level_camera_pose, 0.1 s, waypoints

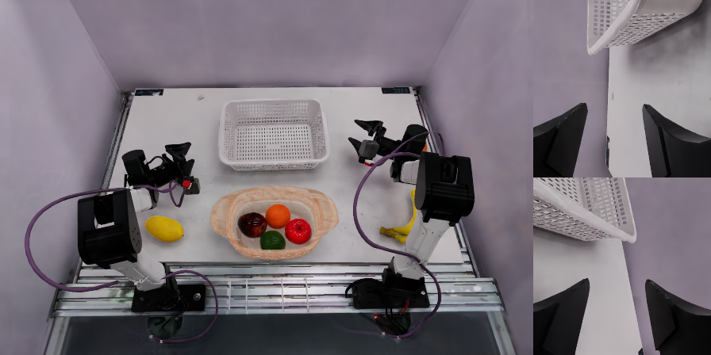R 259 831 648, -86 8 51, 19 -87 46, 57. L -254 842 575, 73 24 64, 3 92 -38, 59. Camera 959, -2 86 50, 100 2 0
R565708412414508551519413546057 L437711394573524564503592462059

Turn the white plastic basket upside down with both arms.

R561708414409504541511406533051 L441703402584509553502598482051
